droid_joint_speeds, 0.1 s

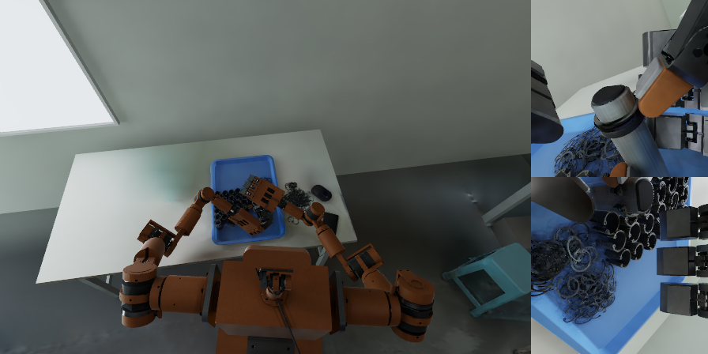R joints 138 -97 -126 -45 -46 -39 49, 540 111 123, 25 5 -97, -94 -22 -25, 51, tips -132 -51 133, -152 -110 131, -129 -138 129, -105 -163 117. L joints -127 -76 -57 54 -86 -89 6, 541 106 65, 98 -17 -11, -15 -97 20, 26, tips -135 63 125, -126 99 122, -98 121 122, -74 144 110. Camera -166 12 1399, 56 4 -83, 6 -100 0

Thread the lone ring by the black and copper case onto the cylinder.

[0.00, 0.00, 0.00, 0.00, 0.00, 0.00, 0.00, 0.55, 0.000, 0.000, 0.000, 0.000, 0.000, 0.000, 0.000, 0.000, 0.000, 0.000, 0.000, 0.000, 0.00, 0.00, 0.00, 0.00, 0.00, 0.00, 0.00, 0.79, 0.000, 0.000, 0.000, 0.000, 0.000, 0.000, 0.000, 0.000, 0.000, 0.000, 0.000, 0.000]
